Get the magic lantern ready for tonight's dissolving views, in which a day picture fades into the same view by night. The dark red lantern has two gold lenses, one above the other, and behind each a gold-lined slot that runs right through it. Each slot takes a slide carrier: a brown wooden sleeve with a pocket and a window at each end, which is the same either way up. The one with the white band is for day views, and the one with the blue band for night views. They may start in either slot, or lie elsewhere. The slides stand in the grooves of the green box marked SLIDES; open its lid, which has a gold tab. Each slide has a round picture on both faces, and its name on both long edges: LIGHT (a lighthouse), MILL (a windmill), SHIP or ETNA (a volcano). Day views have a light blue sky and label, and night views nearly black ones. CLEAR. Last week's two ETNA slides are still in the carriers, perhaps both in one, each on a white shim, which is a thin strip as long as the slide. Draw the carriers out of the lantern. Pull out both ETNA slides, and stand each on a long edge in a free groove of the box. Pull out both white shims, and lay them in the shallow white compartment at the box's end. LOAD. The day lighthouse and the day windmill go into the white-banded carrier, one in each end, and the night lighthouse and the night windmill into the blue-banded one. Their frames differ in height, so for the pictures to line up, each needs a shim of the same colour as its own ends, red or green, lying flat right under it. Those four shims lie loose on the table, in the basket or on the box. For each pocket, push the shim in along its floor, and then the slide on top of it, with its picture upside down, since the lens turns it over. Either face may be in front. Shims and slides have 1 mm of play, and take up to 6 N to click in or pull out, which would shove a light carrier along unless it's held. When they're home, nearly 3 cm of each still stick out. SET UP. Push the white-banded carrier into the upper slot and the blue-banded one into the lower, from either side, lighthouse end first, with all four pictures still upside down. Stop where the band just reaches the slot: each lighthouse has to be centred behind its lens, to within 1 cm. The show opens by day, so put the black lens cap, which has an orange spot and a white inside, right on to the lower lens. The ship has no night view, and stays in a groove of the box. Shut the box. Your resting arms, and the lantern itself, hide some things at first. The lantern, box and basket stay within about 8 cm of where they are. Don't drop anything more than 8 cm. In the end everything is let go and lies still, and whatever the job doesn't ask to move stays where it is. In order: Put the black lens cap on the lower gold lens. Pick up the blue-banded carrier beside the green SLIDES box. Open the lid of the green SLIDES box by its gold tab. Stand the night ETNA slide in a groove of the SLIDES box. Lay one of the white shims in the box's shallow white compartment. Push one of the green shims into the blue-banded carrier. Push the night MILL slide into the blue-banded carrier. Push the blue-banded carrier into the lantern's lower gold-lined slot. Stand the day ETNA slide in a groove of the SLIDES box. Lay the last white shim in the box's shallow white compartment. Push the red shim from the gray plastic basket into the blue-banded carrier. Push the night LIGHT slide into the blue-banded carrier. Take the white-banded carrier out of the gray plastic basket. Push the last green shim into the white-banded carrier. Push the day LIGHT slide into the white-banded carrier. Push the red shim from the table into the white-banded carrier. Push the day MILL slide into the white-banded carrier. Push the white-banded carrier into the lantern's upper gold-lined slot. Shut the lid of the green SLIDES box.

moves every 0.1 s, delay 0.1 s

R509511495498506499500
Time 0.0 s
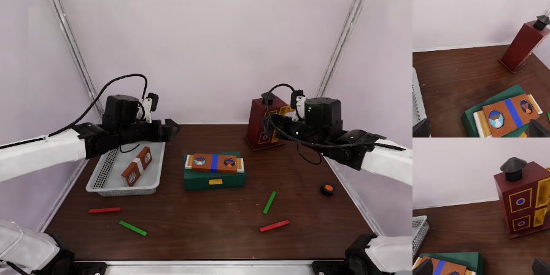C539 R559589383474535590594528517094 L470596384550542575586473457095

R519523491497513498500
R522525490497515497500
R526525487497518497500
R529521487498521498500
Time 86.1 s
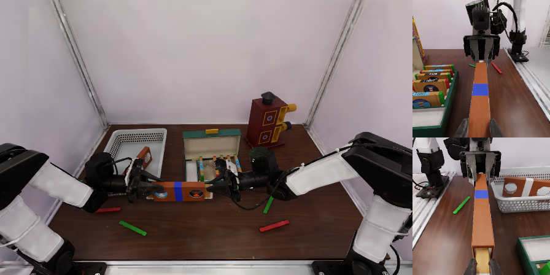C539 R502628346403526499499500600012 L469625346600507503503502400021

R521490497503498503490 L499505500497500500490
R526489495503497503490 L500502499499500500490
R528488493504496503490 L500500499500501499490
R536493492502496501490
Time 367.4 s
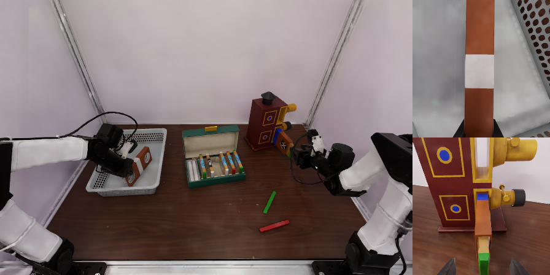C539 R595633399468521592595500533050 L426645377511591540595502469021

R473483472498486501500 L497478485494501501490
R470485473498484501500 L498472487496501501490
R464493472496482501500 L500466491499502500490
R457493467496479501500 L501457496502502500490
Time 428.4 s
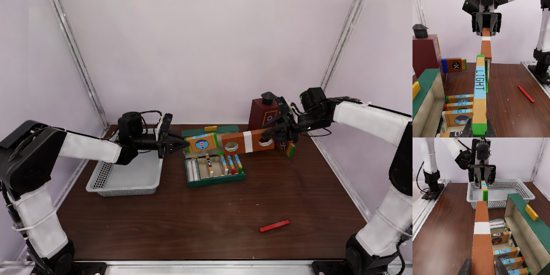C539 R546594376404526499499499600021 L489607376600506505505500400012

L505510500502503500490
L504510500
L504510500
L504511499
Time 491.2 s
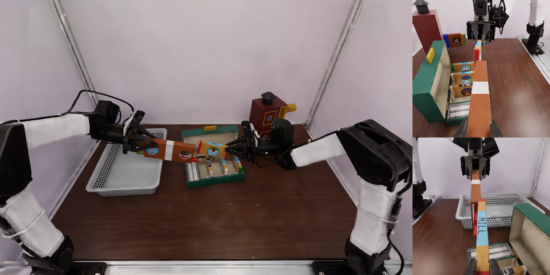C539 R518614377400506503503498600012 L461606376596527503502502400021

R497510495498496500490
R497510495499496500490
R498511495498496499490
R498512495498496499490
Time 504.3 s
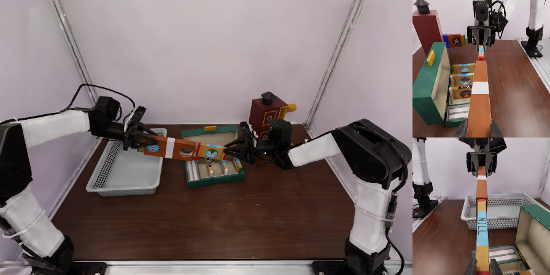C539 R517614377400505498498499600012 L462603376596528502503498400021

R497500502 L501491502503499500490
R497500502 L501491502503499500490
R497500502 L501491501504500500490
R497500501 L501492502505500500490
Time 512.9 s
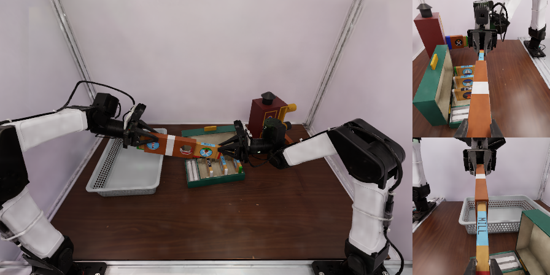C539 R511613377400505499499499600012 L462601376596529504504501400021

R486493499
R486493499
R486493499
R486493499
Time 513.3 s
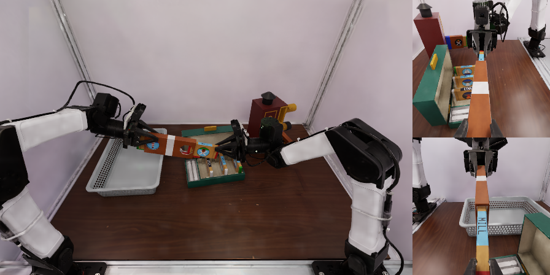C539 R509612377400505498498500600012 L462600376596529504504501400021

R486493499
R486493499
R486494500
R486494500
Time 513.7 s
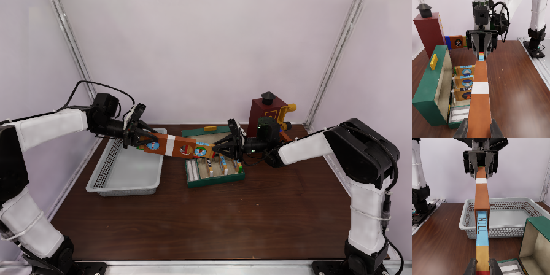C539 R506611377400505498498499600012 L462600376596528504504501400021

R485494499
R486494499
R486494499
R486494499
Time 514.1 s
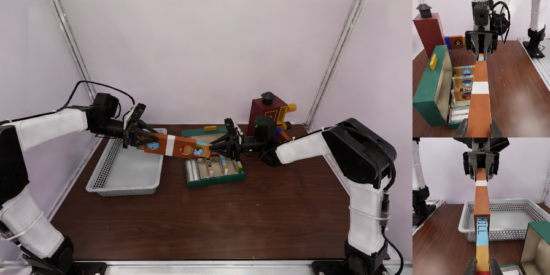C539 R503610377400505498498499600012 L462600376596528504504501400021

R486495499
R486494500
R485494500500500500490
R486494500
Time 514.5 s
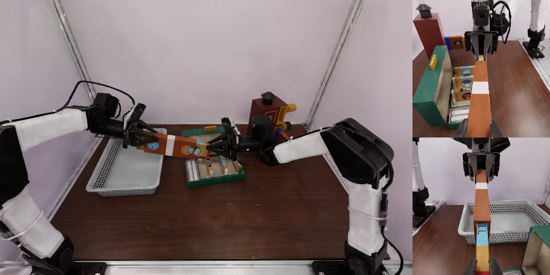C539 R501610377400505497497499600012 L462600376596528504504501400021

R486493498501500501490 L500501499
R487492497 L501500499500501500490
R487491497502500501490 L502500498
R487490496 L502500498500502499490
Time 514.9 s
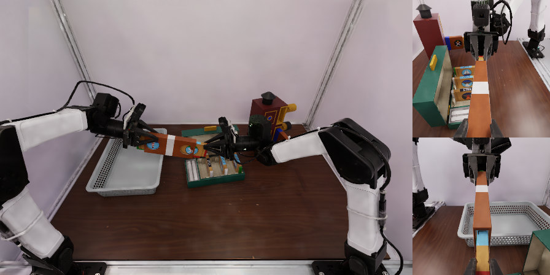C539 R498609377400504497497499600012 L462600376596528504503501400021

R486489496502499502490 L503500498
R486488495502499502490 L503501497
R484487494503499503490 L504501497
R484486494503499503490 L504501497
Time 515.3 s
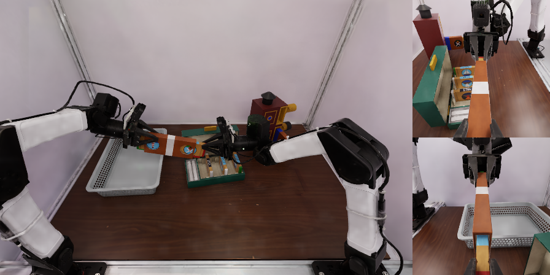C539 R497609377400504497497499600012 L462600376596528504503501400021

R483486493503499503490 L504501497
R483485493503498503490 L504501497
R485486493504498502490 L504501497
R487487493504498502490 L504501497
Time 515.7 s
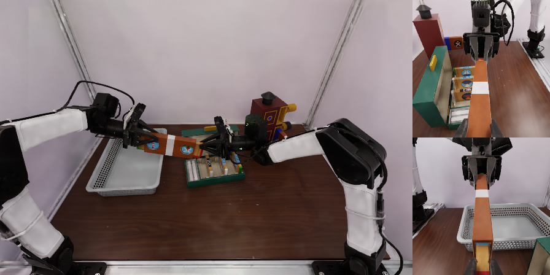C539 R495608376400504497497499600012 L462600376596528504503501400021

R489487493504498502490 L504501497
R490487494504498502490 L503501498
R490487494504498503490 L503500498
R490487494504498503490 L503500498
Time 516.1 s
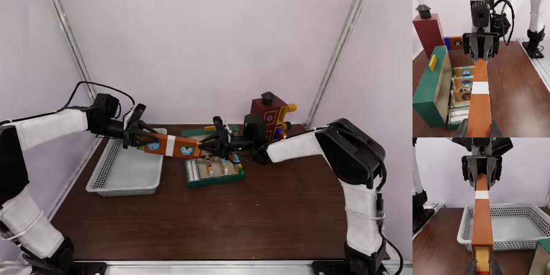C539 R495608376400504497497500600012 L462601376596528503503501400021

R491487494504498503490 L503500498
R490487494504498503490 L503499498
R495493498502500500490 L500499500500500500490
R499499502500501498490 L498500502500499501490
R499499502500501498514 L498500502
R499499502500501499509 L498500502
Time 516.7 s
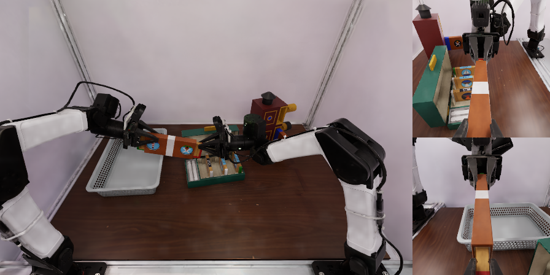C539 R494609376400505497497500600012 L462601376596528503503501400021

R499499501500501499508 L498499501
R499495502 L495501504
R500495503 L494502504500498502490
R500494503 L494502504499498502490
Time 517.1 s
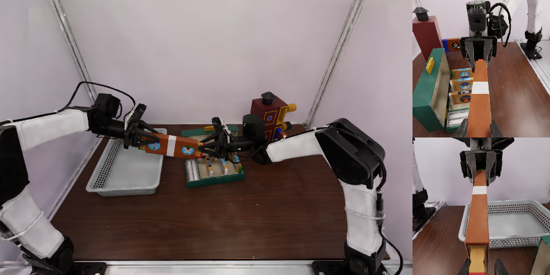C539 R494610376400507497497502600021 L463600375596527502501501400021

R500494503 L495502504
R500494503502501501512 L497501503
R500494503502501501512 L497501503
R501495502501501501508 L498502503
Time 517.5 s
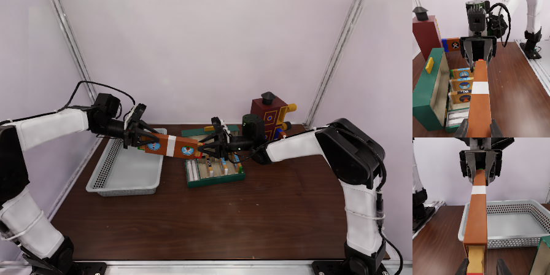C539 R494609377400507497498501600032 L463600374596527501501500400021

R501497500 L498502504
R502498500 L498502504
R501498499 L498501504
R501498499 L499501503
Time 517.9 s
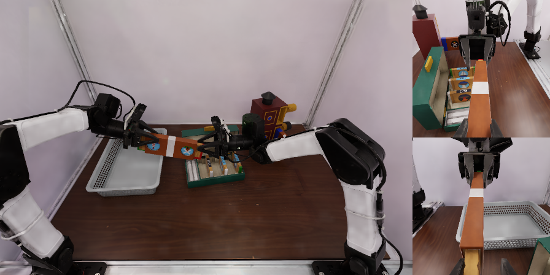C539 R494609377400506498498500600032 L463600375596527501501500400021

R501498499 L499501503
R505493498500500509513 L500501502
R508488497500500517513 L500501502
R501490497500501519515
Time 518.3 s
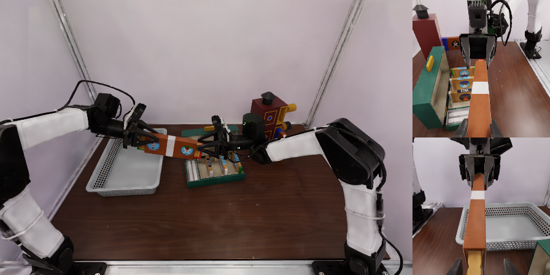C539 R494606377400500498498498600045 L463600375596528502502500400021

R493498498498501517508
R484501499497502511505
R480498499497502506500
R476494497498501504500
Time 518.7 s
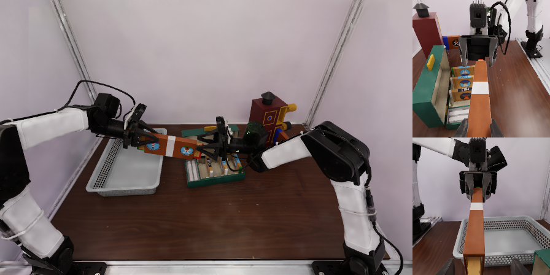C539 R492607377401489500500500600052 L463600375596528502502500400021

R479493499
R483498501
R487505502497501499500
R487506501497500499500
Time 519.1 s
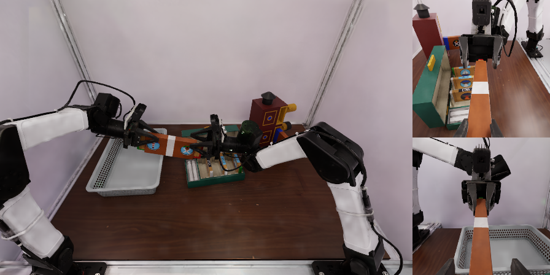C539 R487603376401486499500497600052 L463600375596528502502501400021

R487505500497500499500
R486506499497499499500
R486507498497499499500
R488508499497500499500
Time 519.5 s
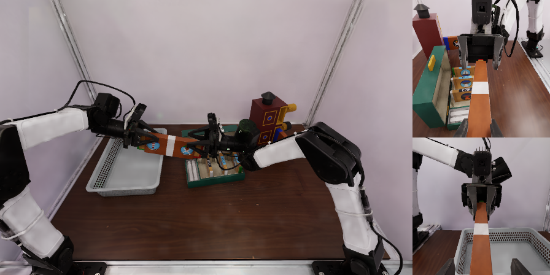C539 R485601376401485498499496600052 L463600375596528502502501400021

R491509500496500498500
R493510500496501498500
R494509501496501498500
R494508501497501499500
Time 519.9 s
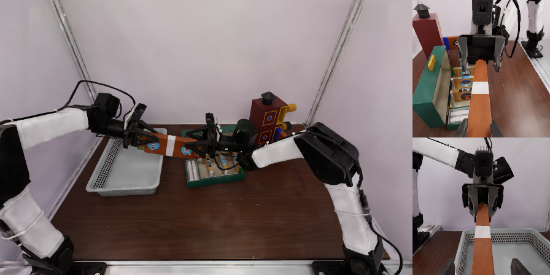C539 R484601376401485498499497600052 L463600375596528502502501400021

R495508500497500499500
R495508500497500499500
R497506500
R499502501
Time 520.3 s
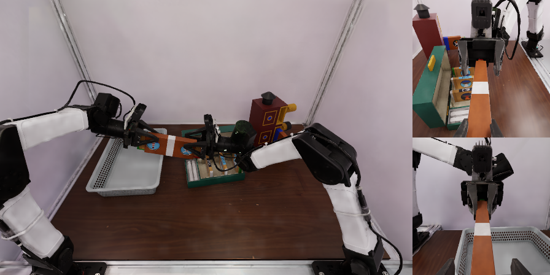C539 R482603376401486499499499600052 L463600375596528502502501400021

hold
hold
hold
R500499500501500500460
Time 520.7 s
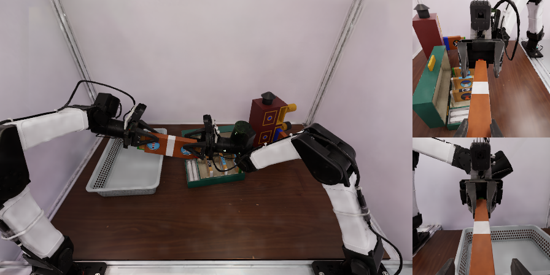C539 R482603376401486499499500600052 L463600375596528502502501400021

R500499500501500500460
R500499500501500500463
R500500500501500500480
R500500500501500500480
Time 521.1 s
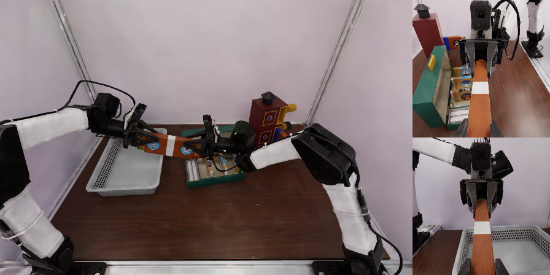C539 R482603376401486499499500600021 L463600376596528503502501400021

R500499500500500500480
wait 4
L500500499500500500514
L500500499500500500514
L500500499500500500521
R501495499 L500500499500500500509
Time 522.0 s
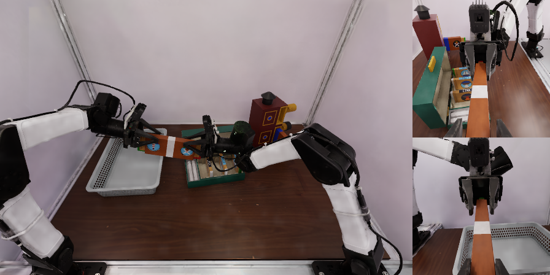C539 R482606376401489499499503600021 L463600376596528502502502400037

R507491498504500504490 L490500494499501500505
R513490497505499504490 L480500490499502501500
R517493498505500504490 L467496491
R521497497503500503490 L458495492
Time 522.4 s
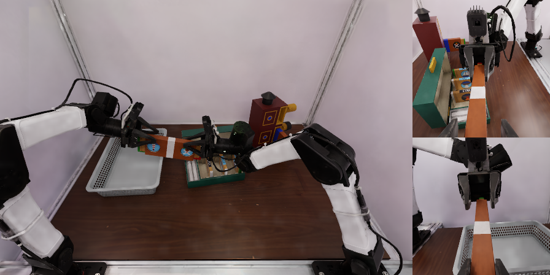C539 R482606376401488499499502600021 L459597375596527503502504400042

R519497497503499502490 L467501491496501501500
R516491498503499502490 L474505490495501501500
R511485496504499503490 L480505491494501500500
R524482494503504502490 L486502495496501500500
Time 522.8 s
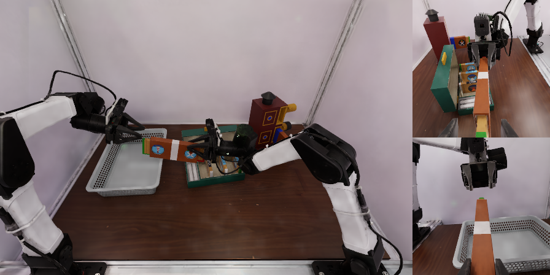C539 R485609377401489500500504600021 L449596376596528504502506400042

R538479493502509500490 L490503497496500500500
R551475495502513499490 L496505493495500500500
R541466500505512502490 L500505493495501500500
R541464501506513502490 L500505493495501500500
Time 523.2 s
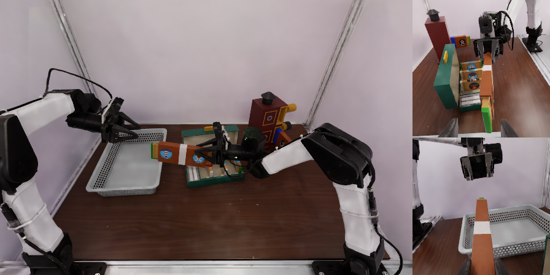C539 R495608375401494508508508599021 L447595377596528505503506400042

R541472498504512500490 L500504493495501500500
R549482493501513497490 L500504495496500500500
R540483495502510498490 L500504497497500500500
R540479496503511499490 L500504499
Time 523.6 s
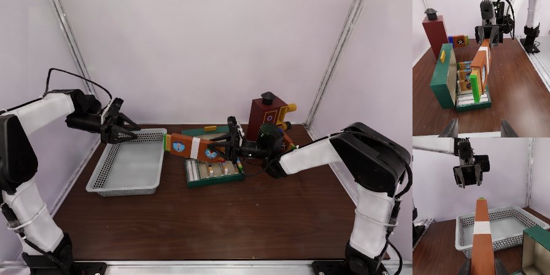C539 R507603374402496519519508598021 L447596376596529503502504400042

R541481495502511499490 L500504499
R548485492500512498490 L499504499
R540485494501510498490 L499504499
R540484495502511498490 L500503500
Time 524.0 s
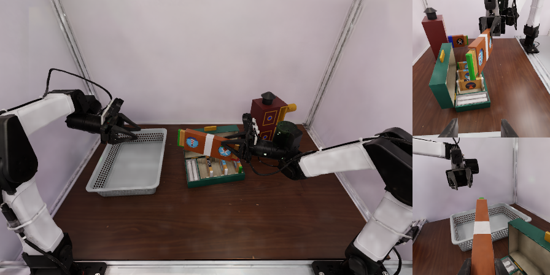C539 R518599372404498529529509595021 L447596375596529503502503400042

R541489494501511496490 L500502500
R549496492498513495490
R539497494498511496490
R538497495499511496490
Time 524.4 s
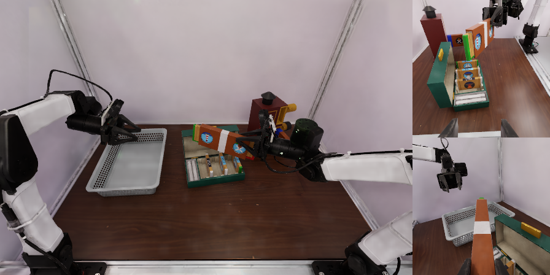C539 R530594371408502540540509591021 L447597375596529503502502400042

R539500495498511495490
R547505495496513493490
R539503496497510495490
R538502497498511495490
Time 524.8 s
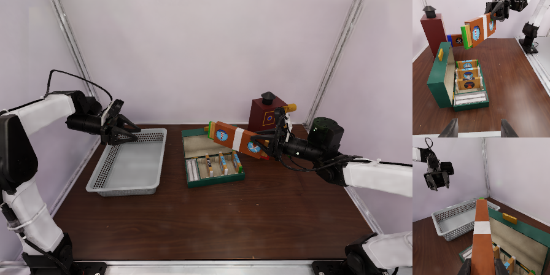C539 R542592371414506551552509585021 L447597375596529503502502400042

R538506498498511495490
R546509499497513494490
R538506499499511496490
R537505501500511496490
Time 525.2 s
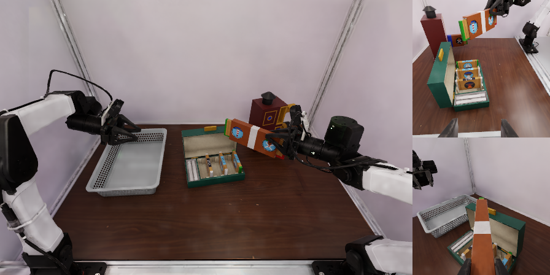C539 R555591372422511562563509577021 L447597375596529503502502400042

R536508503500511495490
R543510505499513495490
R533508503500510496490
R532508503501510496490
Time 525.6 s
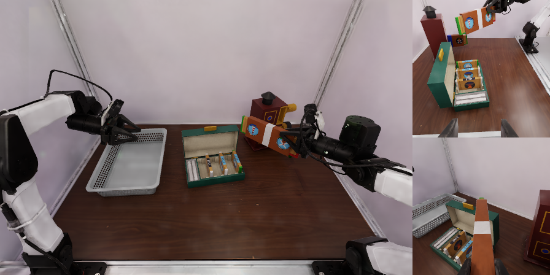C539 R567592375433514573574508567021 L447597375596529503502502400042

R533510506501510495490
R540512509501513495490
R546511511501515494490
R544511511501515494490
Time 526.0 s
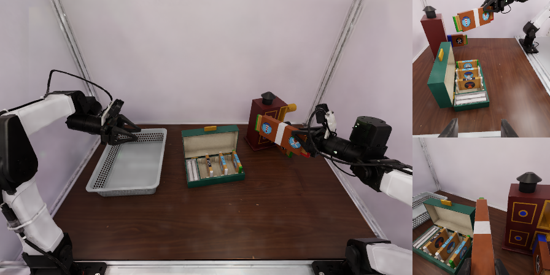C539 R578594378444518581583506556021 L447597375596529503502502400042

R544510511501515494490
R530507507502510495490
R530508509501511495490
R528508510501510496490
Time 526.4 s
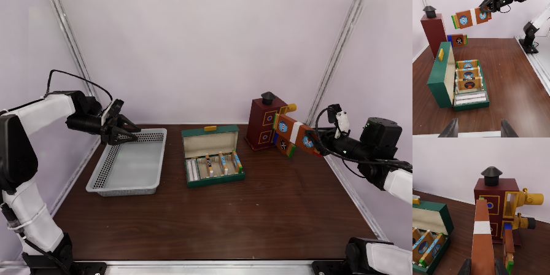C539 R590596381458521588591502542021 L447597375596529503502502400042

R531508511501511496490
R531506510501511496490
R523501508503508496490
R511498509503504497490
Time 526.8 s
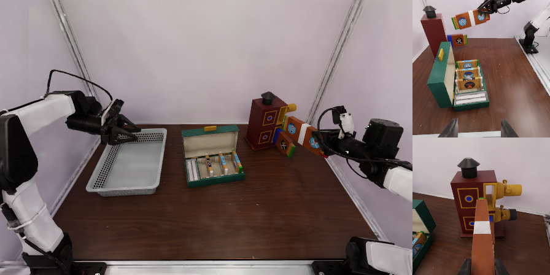C539 R599600384469525592595501531021 L447597375596529503502502400042

R503497511504501498490
R500495513504499498490
R499490513506499498490
R497484513508498498490
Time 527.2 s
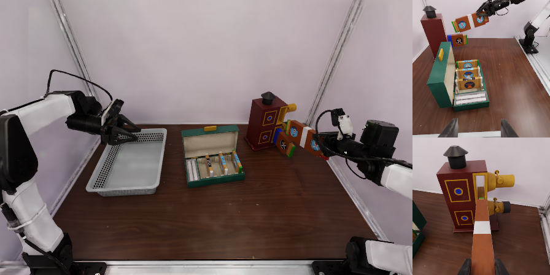C539 R601606386472531591596503528021 L447597375596529503502502400042

R496479513509498498490
R495477514510497498490
R495478513510497498490
R496478510510498499490
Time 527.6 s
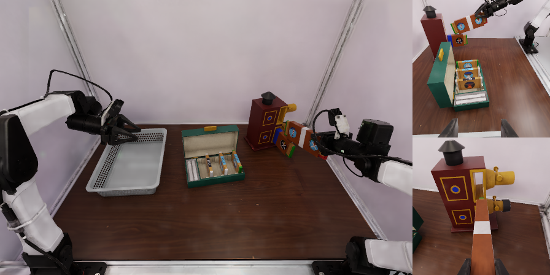C539 R601607389472531591596503528021 L447597375596529503502502400042

R496478507509498499490
R496477505509498499490
R496477505509497499490
R496478505509497499490
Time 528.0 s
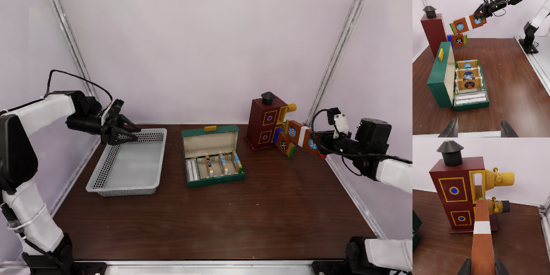C539 R601606390473531591596502528021 L447597375596529503502502400042

R496479504509497499490
R496481504508497499490
R496485502507497499490
R496490501504497500490
